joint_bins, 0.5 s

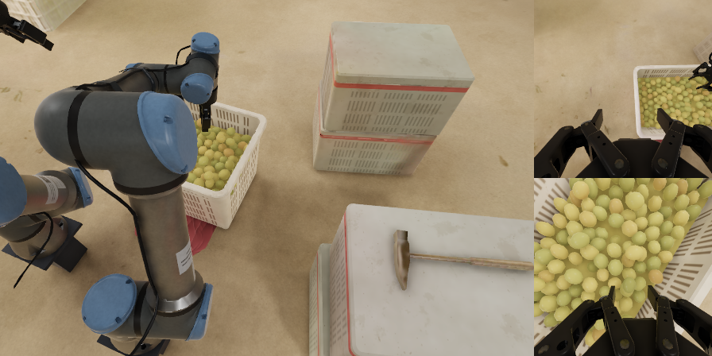R joints -72 -112 -95 -62 100 -104, 571 33 282, -8 16 -98, 71 70 6, 56. L joints -45 -54 -111 -85 71 41, 347 360 577, 46 10 -88, 22 -98 0, 88. Camera 42 -585 1073, 48 32 -82, 56 -83 0

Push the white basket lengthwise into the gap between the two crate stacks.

128 132 133 119 128 128 164 128 128 128 128 128 128 255
